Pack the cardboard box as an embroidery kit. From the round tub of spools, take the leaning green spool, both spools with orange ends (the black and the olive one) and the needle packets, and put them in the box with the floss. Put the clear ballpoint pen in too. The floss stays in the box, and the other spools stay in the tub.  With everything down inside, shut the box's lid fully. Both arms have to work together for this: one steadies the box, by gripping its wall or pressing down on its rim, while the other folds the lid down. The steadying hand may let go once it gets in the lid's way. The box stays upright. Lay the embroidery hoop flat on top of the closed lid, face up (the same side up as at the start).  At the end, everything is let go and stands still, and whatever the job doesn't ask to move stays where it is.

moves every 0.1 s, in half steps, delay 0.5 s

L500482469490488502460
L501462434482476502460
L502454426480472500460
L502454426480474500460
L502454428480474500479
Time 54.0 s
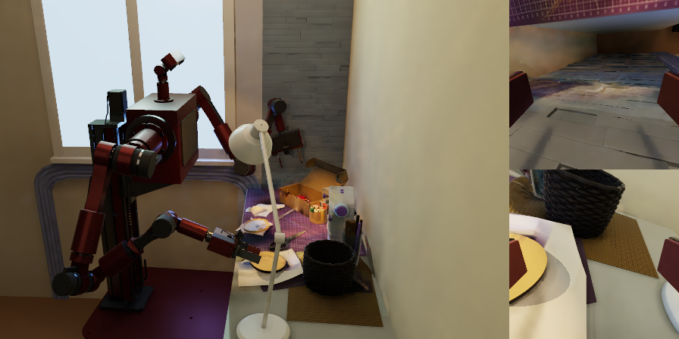C520 R504681571593535488500470405091e372697560 L544682783530595496405530509092e491674752

L503454426480474500494e488436421
L503454426480474502500e482434422
L503452424480474500500
L502454428480474500500
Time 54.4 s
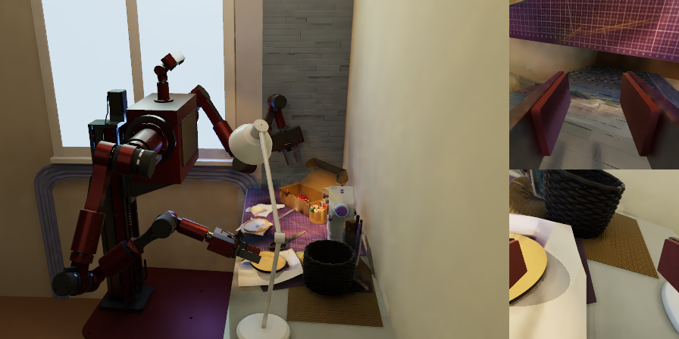C520 R504681571593535488500470405091e372697560 L544674769531594488405529486022e491666741

L500454427480474502500
L500472457488486500500
L500490488
hold
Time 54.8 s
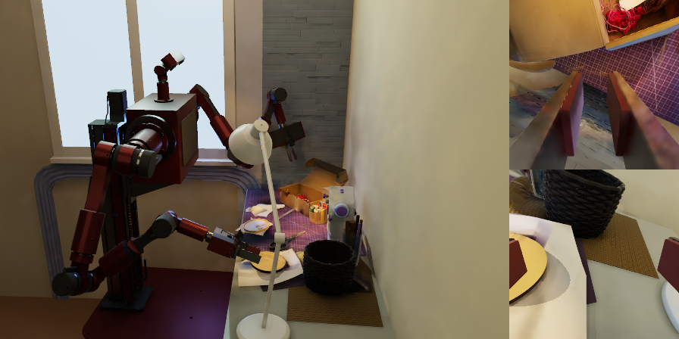C520 R504681571593535488500470405091e372697560 L544665754533592481410524462017e489655727

hold
hold
L504498497e502500500
L513494491e502500502
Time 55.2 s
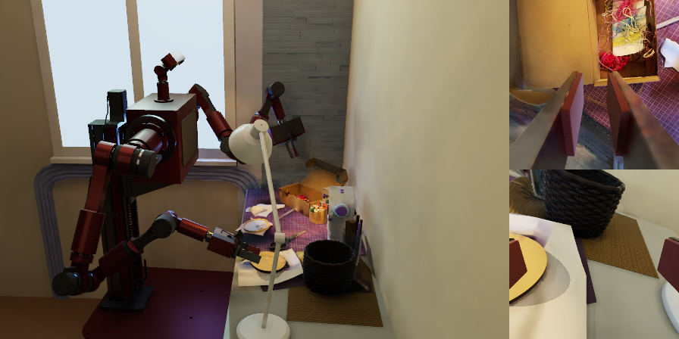C520 R504681571593535488500470405091e372697560 L544659745535591476416519450017e485648719

L521488482502500500500e505500503
L529484472e505500505
L537482462504498499500e507500507
L542480453e509500506
L542482445504498499500e510500508
L542484436504496499500e512500510
L538490427504496501500e514498509
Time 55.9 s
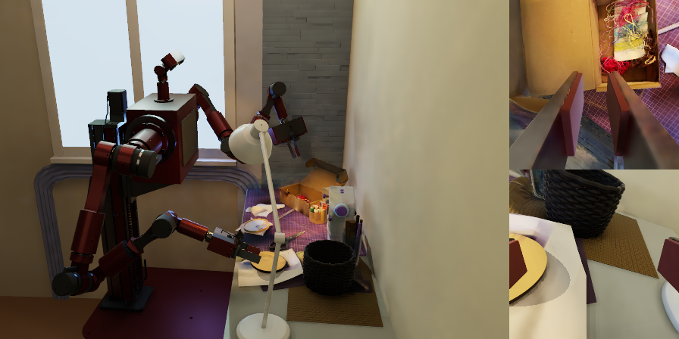C520 R504681571593535488500470405091e372697560 L548658741534591476416519450017e486647720

L533496422505494503500e515498511
L527504419505494505500e516496511
L521512420505492507500e516496511
L513522422506490509500e517496513
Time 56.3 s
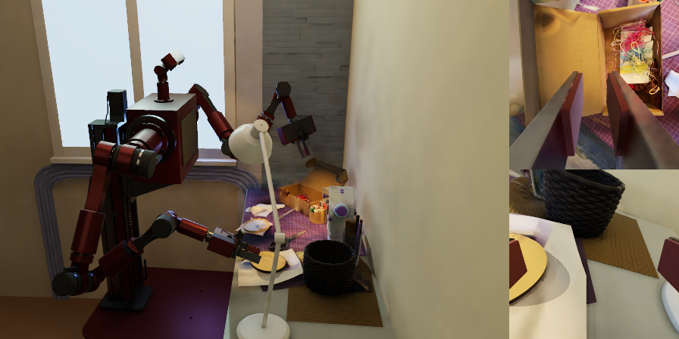C520 R504681571593535488500470405091e372697560 L559653727535592481418521447017e489647722

L508532427508488511500e515496511
L501542433508486511500e514496509
L495548444508484511500e513498512
L491554453510482510500e513498512
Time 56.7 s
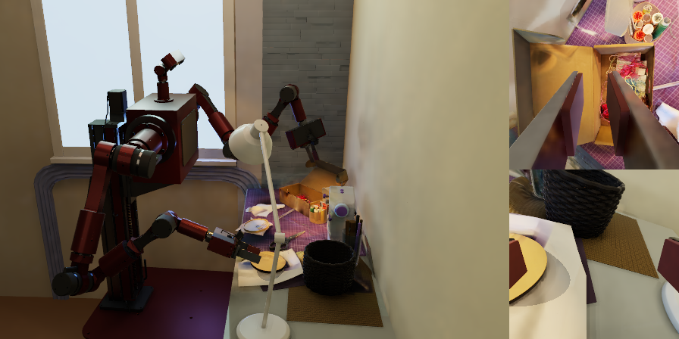C520 R504681571593535488500470405091e372697560 L564655709532594486420518442017e492647724

L489558464510480510500e512498510
L487558474510480510500e510498508
L486554482510482508500e510496508
L486550491509482506500e507498507
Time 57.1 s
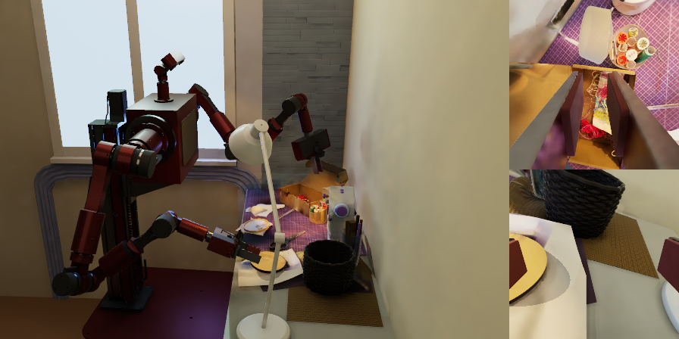C520 R504681571593535488500470405091e372697560 L564664696526596494426516435017e495646726

L487544496509484506500e507496505
L492536500509486504500e507494505
L494526501507490503500e505496503
L496514501502494502500e502498502
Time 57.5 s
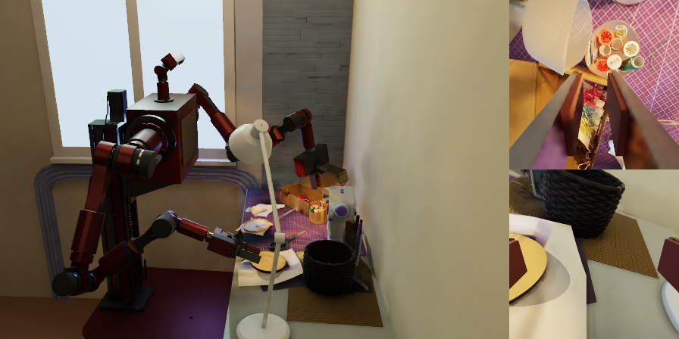C520 R504681571593535488500470405091e372697560 L561676690518598505435516425017e497646728

Le500498500
hold
hold
hold
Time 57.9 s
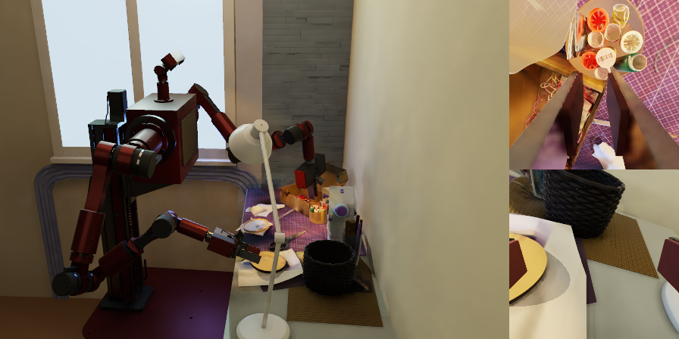C520 R504681571593535488500470405091e372697560 L559684690514598513443519420017e498646729

hold
L507504507500494502500
L515510513500488502500
L518512517500486502500
L518514517502486502500
L512508510502492500500
L509510504
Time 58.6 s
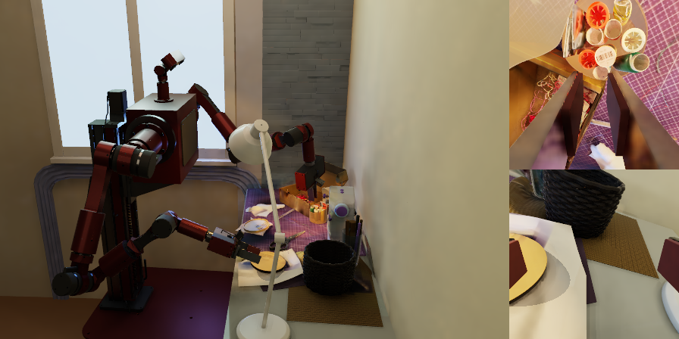C520 R504681571593535488500470405091e372697560 L559685690513598514445519418017e499645730

L513518504
L509510494
L505500485
L504502487493514497500
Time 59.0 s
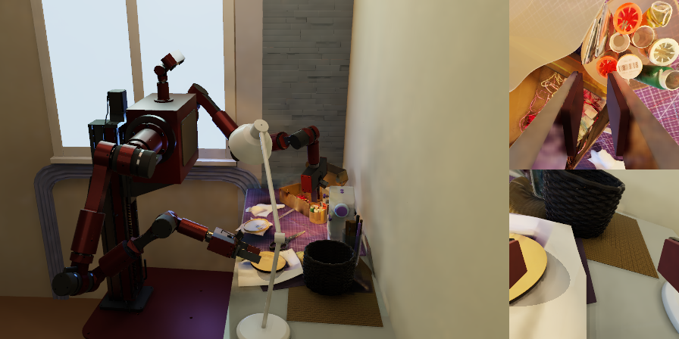C520 R504681571593535488500470405091e372697560 L562688693511598516452519414017e500643730

L500506488487530495500
L497508496491518498493
L498506500498502500493
L500502500500500500491
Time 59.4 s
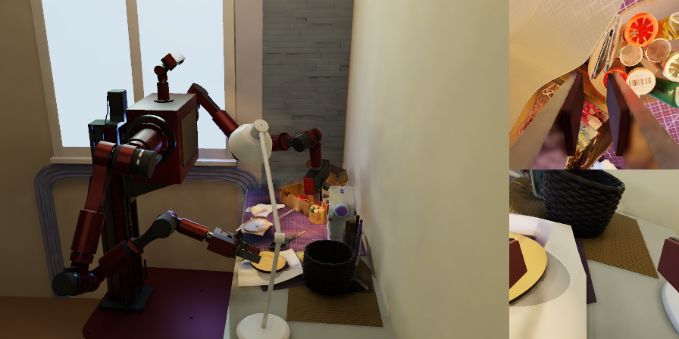C520 R504681571593535488500470405091e372697560 L565690693511598516453519414017e501643731

L500500500500500500492
L500500500500500500494
L500500500500500500495
L500500500500500500495
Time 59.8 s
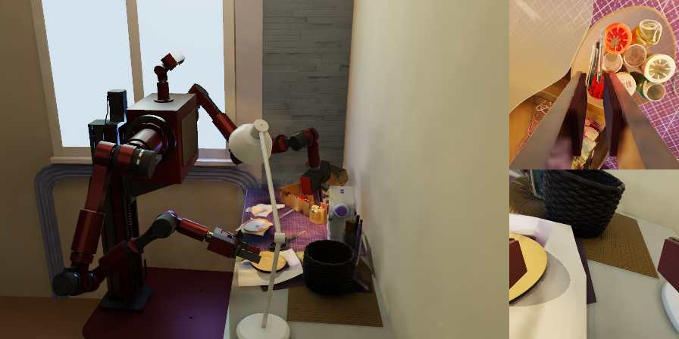C520 R504681571593535488500470405091e372697560 L565691690515599508442515420010e500648733

L499480496
L496462493
L495438495
L491422498
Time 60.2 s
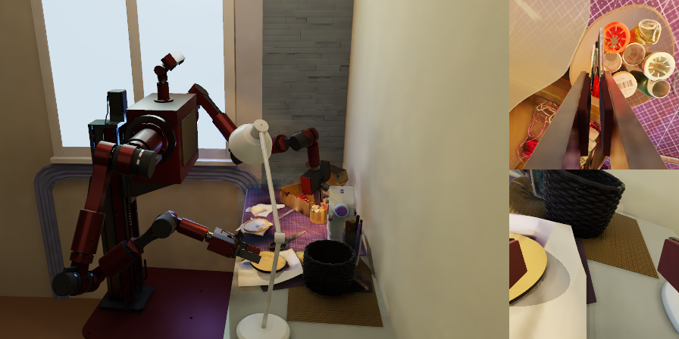C520 R504681571593535488500470405091e372697560 L565691691515599508443515420005e500646732

L479424506
L469434516
L482464510
L496494501
hold
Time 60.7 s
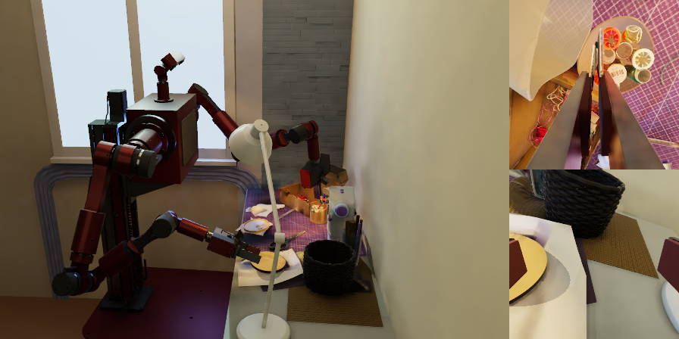C520 R504681571593535488500470405091e372697560 L564679690515599508442515420005e501643731

hold
hold
hold
L496500513501500496497
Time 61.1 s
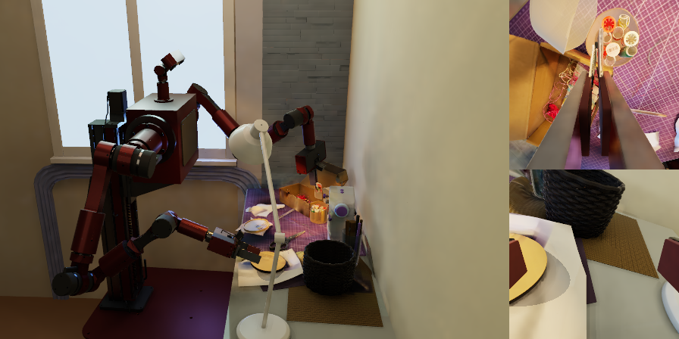C520 R504681571593535488500470405091e372697560 L559670692515599508442515420005e501641730

L495500524502502489497
L493502526502502489497
L491506526502502491497
L493506526502502489497
L495504524500502492497
L495504524501502496497
L495504525501502496497
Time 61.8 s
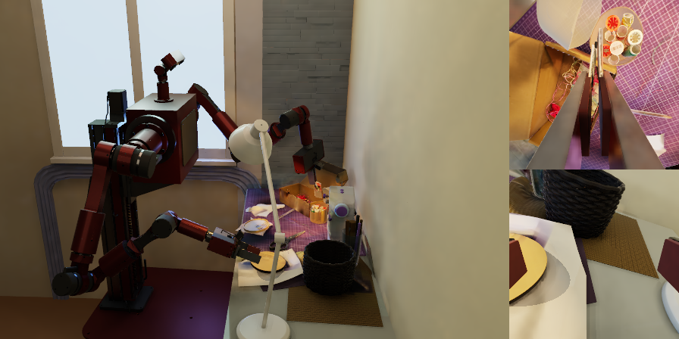C520 R504681571593535488500470405091e372697560 L558670696521597508443520420005e500647732

L495506525501502496497
L495506527501502496497
L495504527499502494497
L495504527
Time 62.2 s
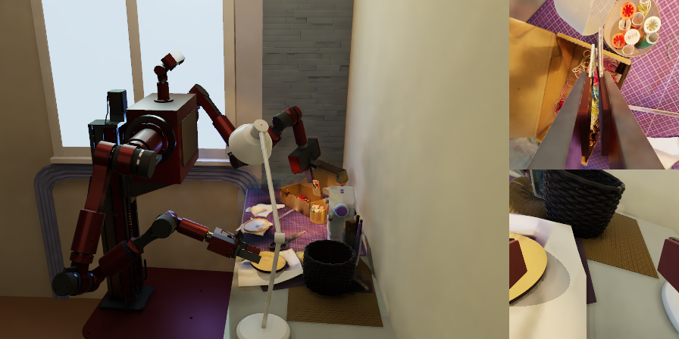C520 R504681571593535488500470405091e372697560 L557670701527596509443523421005e499654736

L496504521502502498497
L496506521501502496497
L495508525499502496497
L495510525501502496497
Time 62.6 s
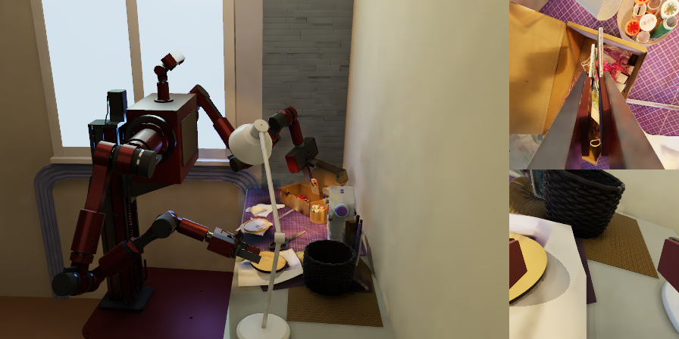C520 R504681571593535488500470405091e372697560 L556671706531595508443525422005e499658739

L495508525501502494497
L495508527
L495510527499502496497
L498508519
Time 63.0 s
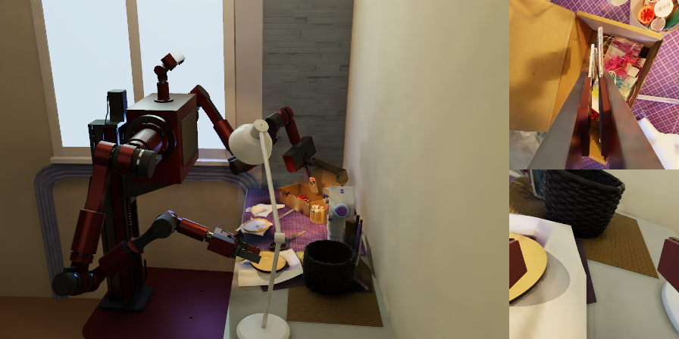C520 R504681571593535488500470405091e372697560 L555672711533594508442527423005e498662743

L497514515501504496497
L495518517503506493497
L496522519503504493497
L495524517503504493497
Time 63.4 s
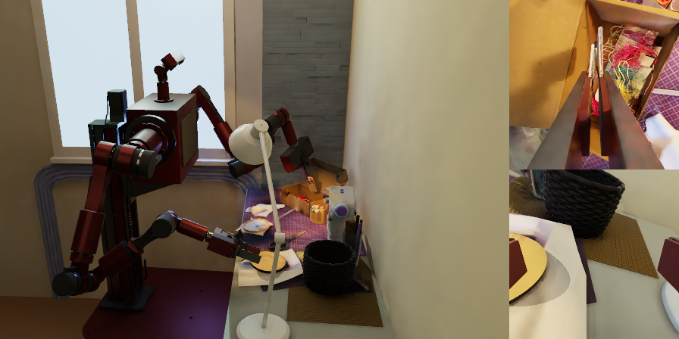C520 R504681571593535488500470405091e372697560 L554674717537593507442529424005e497667748

L495524517503504493497
L495522517503504493497
L496516511501504496497
L495518507501504496497
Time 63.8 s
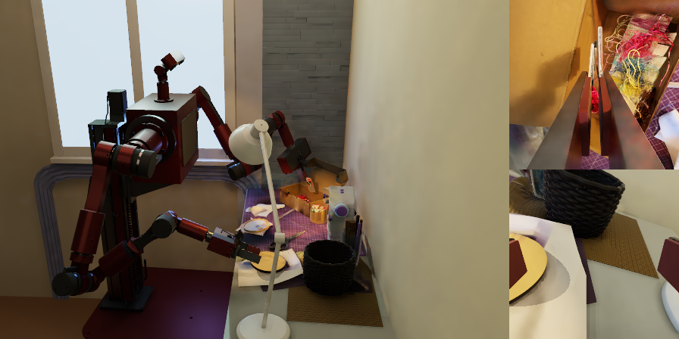C520 R504681571593535488500470405091e372697560 L553677720541591508441533426005e496672753

L495524507503504493497
L496528509503504493497
L496526509503504493497
L495526507503504493497
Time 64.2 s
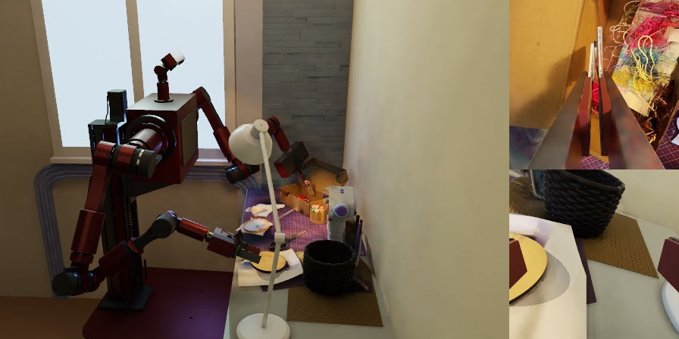C520 R504681571593535488500470405091e372697560 L552682724546589507440537429005e493679759

L495528507503504495497
L495522507501504496497
L497510505500502498515
L500502502500500500515e493504495
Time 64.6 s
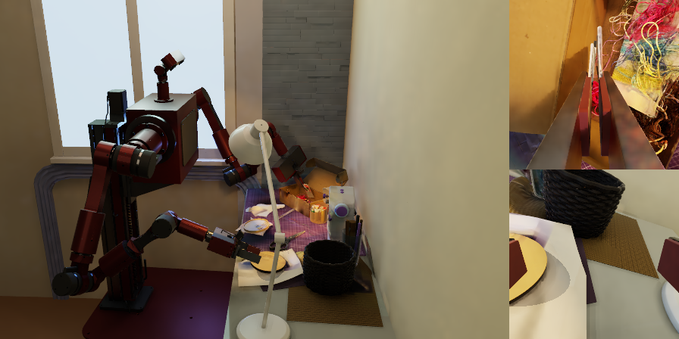C520 R504681571593535488500470405091e372697560 L551687725551586507440541431005e490683764

hold
hold
hold
hold
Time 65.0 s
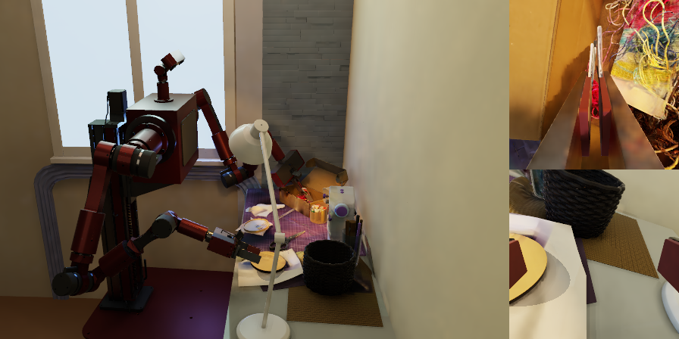C520 R504681571593535488500470405091e372697560 L550691726553585507440543433015e488686767

L496470489
L492438479
L505428475
L517432472
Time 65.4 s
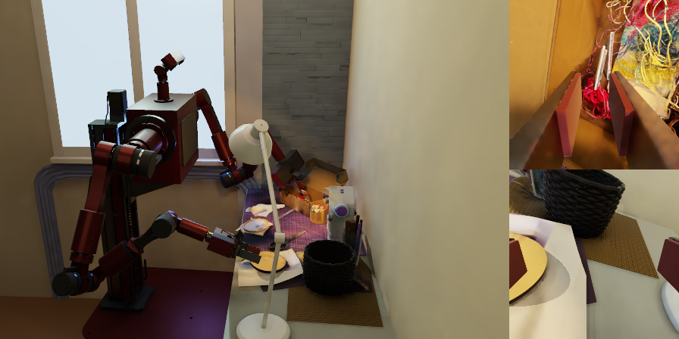C520 R504681571593535488500470405091e372697560 L551690726553584507440544433020e488686766

L511460484
L501488496
hold
hold
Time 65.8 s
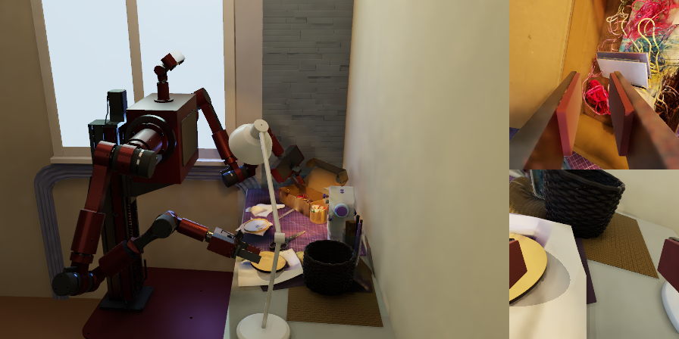C520 R504681571593535488500470405091e372697560 L550681723553584507440544433020e490682761

hold
L503502495500498502500e503496495
L509504482497494505500e506488491
L516508466491490506500e511480485
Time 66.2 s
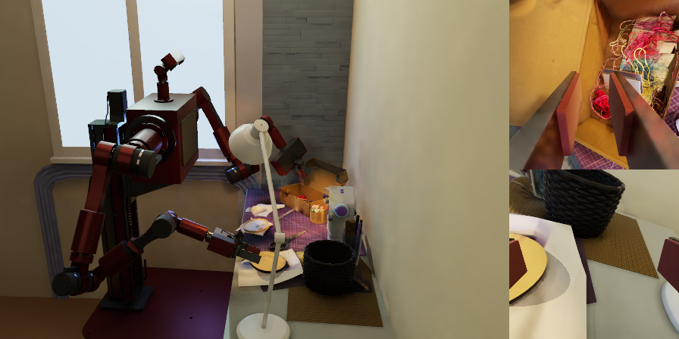C520 R504681571593535488500470405091e372697560 L552675720554584507440543433020e494676756

L521512451489484508500e515472481
L522516438486478511500e519464474
L521520431485476515500e518458470
L518520429483472518500e520452467
L512522428482468520500e520450467
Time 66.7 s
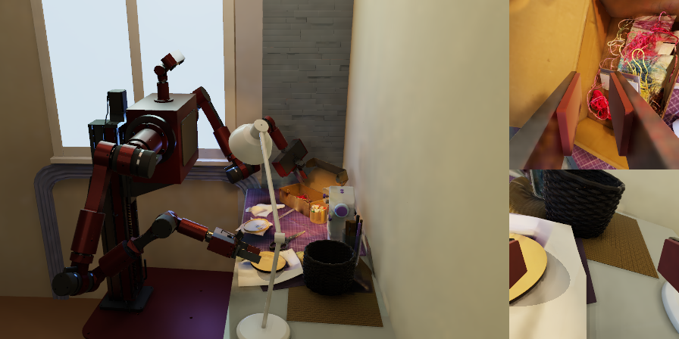C520 R504681571593535488500470405091e372697560 L553677717550586507442540429019e495674755

L504524430482466520500e516450468
L499524433484466522500e514450469
L492522440486466521500e510452469
L487518447488468521500e509458474
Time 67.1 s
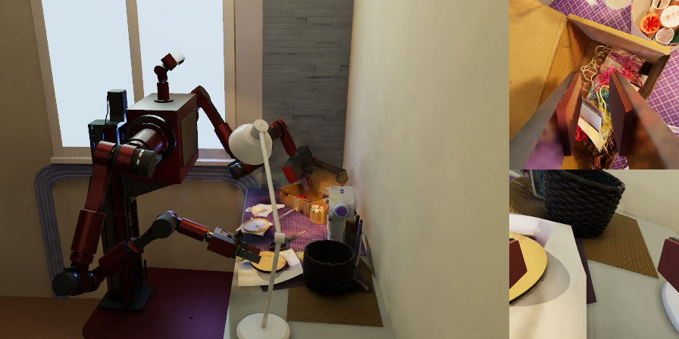C520 R504681571593535488500470405091e372697560 L558682703539592506454525415019e499666749

L487514458489474518500e506464478
L490508469492480512500e505474485
L493504483497488507500e502484491
L497502495e501492496
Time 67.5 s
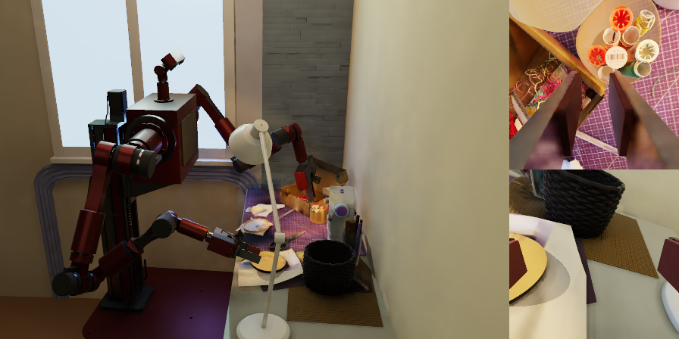C520 R504681571593535488500470405091e372697560 L558688689523597502477507403019e502656742

hold
hold
hold
hold
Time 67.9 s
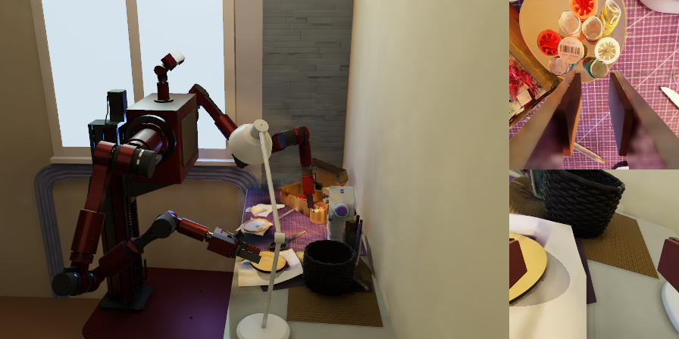C520 R504681571593535488500470405091e372697560 L555690682513599500492501400019e503650739

L504512501
L507522503
L505522503
L502516502
L502512500
L502506500500500500495
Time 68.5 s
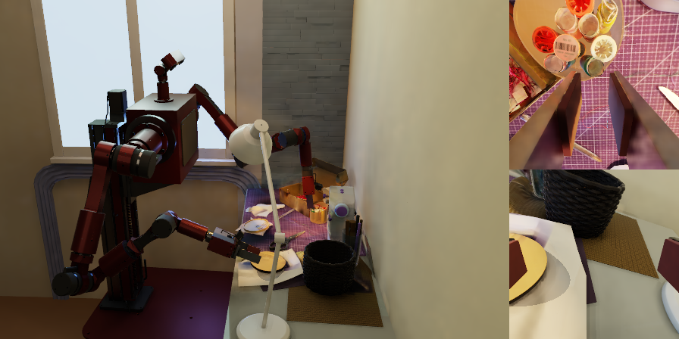C520 R504681571593535488500470405091e372697560 L556690682512599499493500400019e503650739

L500500502500500500495
L500500502500500500494
L500500500500500500494
L500500500500502500495
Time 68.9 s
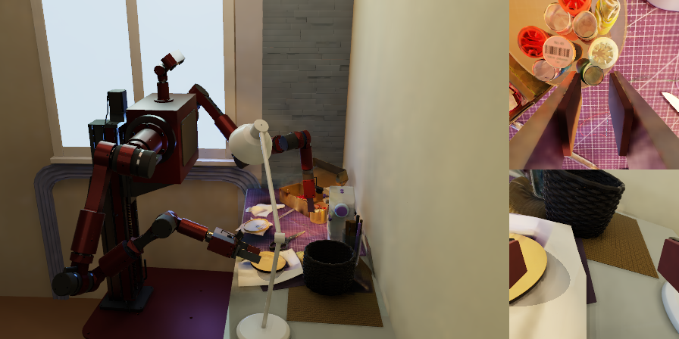C520 R504681571593535488500470405091e372697560 L556694681512599499493500400019e503651739

L500500500500502500495
L500500500500500500495
L495484497500500500507
L491466494
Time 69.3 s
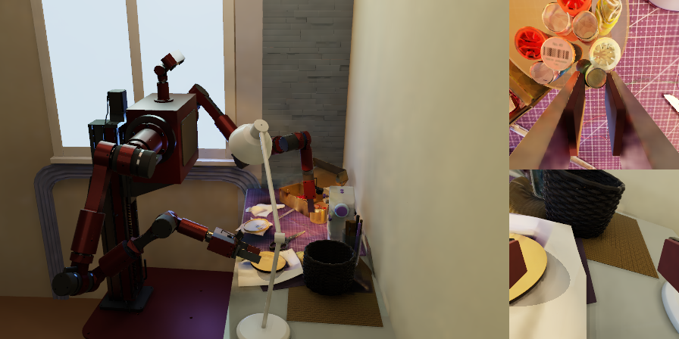C520 R504681571593535488500470405091e372697560 L556694682512599499493500400014e503651739

L493450497
L497436496
L500428500
L500424502
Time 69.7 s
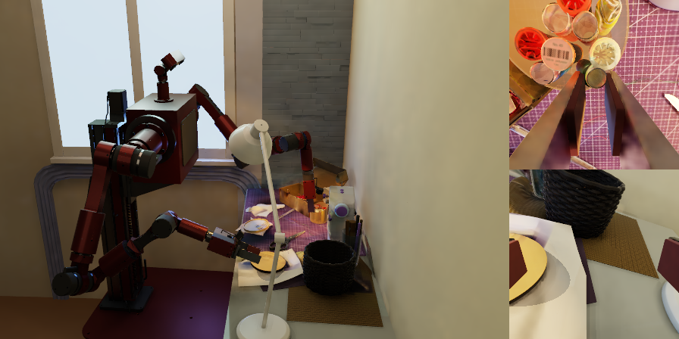C520 R504681571593535488500470405091e372697560 L556694682512599499492500400014e503650739

L500456502
L500490498
hold
hold
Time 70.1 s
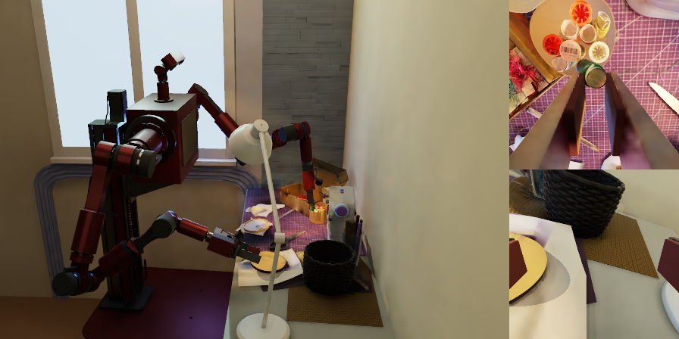C520 R504681571593535488500470405091e372697560 L555681681512599499492500400014e505645737

hold
L502500512496496499500
L505498524493494495500
L507500527495496493500
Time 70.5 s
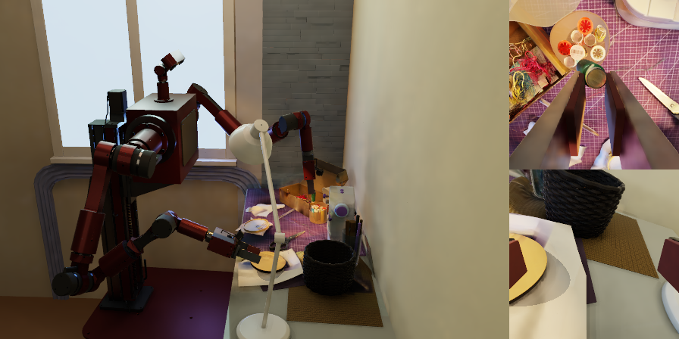C520 R504681571593535488500470405091e372697560 L555675681513599499492500400014e506642737

L507502527495496493500
L506500527493494493500
L506500527493494493500
L503502516495496497500
L504502518495496497500
L507500523493496495500
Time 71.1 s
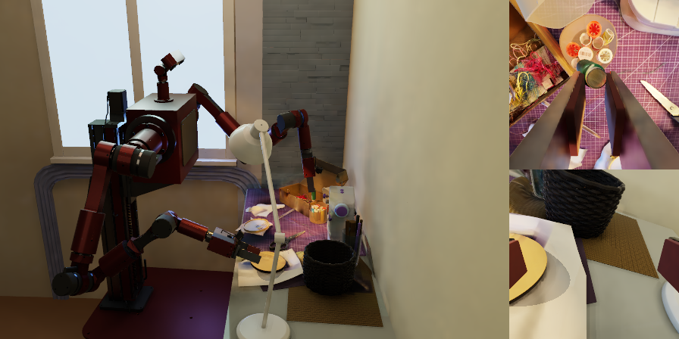C520 R504681571593535488500470405091e372697560 L556674686517598494496494400014e506647741

L506502527493494495500
L506500527493494493500
L506500527493494493500
L505500525493494495500
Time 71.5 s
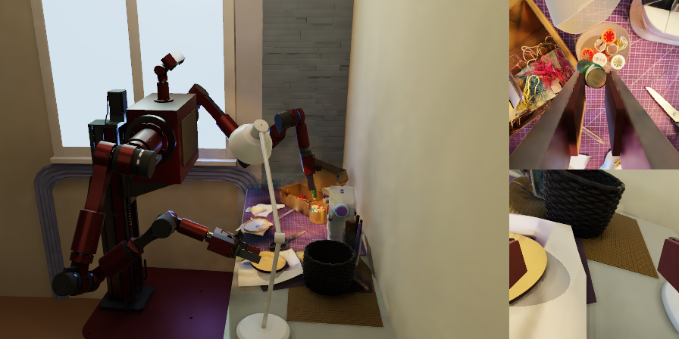C520 R504681571593535488500470405091e372697560 L557674690521597490499490401014e506652746

L505504525493494493500
L507506527492494491500
L507508527491494494500
L505504525491494494500
